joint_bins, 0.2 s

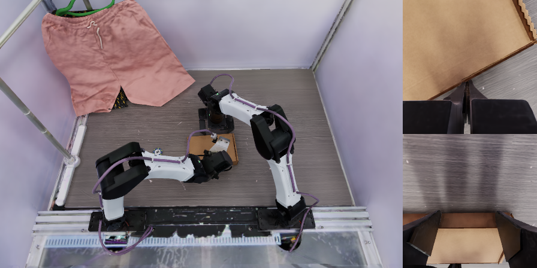R joints 33 125 96 -49 7 29, 365 -67 24, 23 1 -97, 7 -100 1, 85. L joints -69 108 59 -10 -28 -35, 205 -50 18, 60 -26 -76, -43 -90 -2, 0. Camera -170 -9 944, 50 0 -87, -1 -100 -1

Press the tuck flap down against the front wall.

128 128 128 128 128 128 240 128 128 127 131 126 130 0
